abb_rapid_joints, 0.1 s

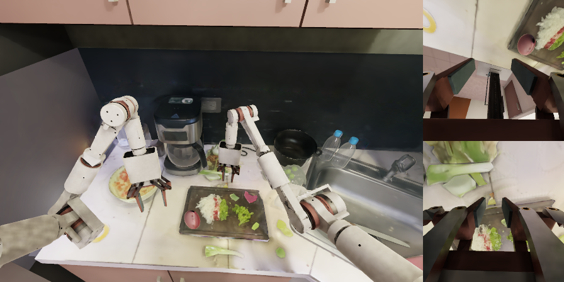R joints 155 -105 -105 -48 7 114 36, 625 -69 210, 0 -1 -100, -22 -98 1, 30. L joints -130 -90 132 -115 -65 138 -102, 421 182 327, -25 -7 -97, 28 -96 0, 63. Torso joints 601. Base. Camera 112 1 843, 77 0 -64, 1 -100 0
T_ROB_R: MoveAbsJ [155.1,-105.4,-104.8,-48.2,7.0,114.1,35.7], vmax, fine, tool0;
T_ROB_R: g_MoveTo 29.7;
T_ROB_L: MoveAbsJ [-130.2,-89.6,131.8,-115.5,-64.9,138.5,-102.0], vmax, fine, tool0;
T_ROB_L: g_MoveTo 62.6;
Set_torso [601.0];
Set_base [0.0,0.0,0.0];

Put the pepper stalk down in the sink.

T_ROB_R: MoveAbsJ [155.2,-105.7,-104.3,-47.8,6.6,113.7,36.8], vmax, fine, tool0;
T_ROB_R: g_MoveTo 28.7;
T_ROB_L: g_MoveTo 63.5;
Set_base [-0.1,0.0,0.0];
